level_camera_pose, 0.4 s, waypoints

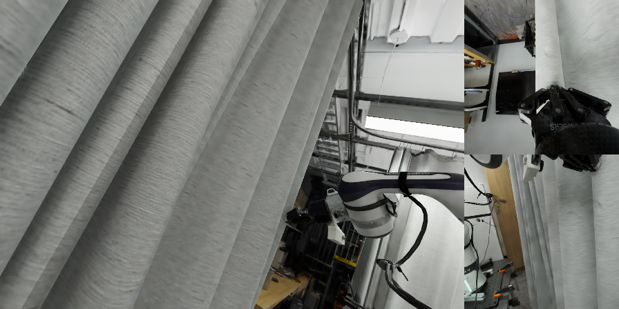R 182 -27 834, -66 57 49, -59 1 -80, 4. Camera 474, -9 -20 97, 91 -41 0
R546493458434557549441501420004

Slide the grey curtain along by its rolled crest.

R538493445436558550439500421000
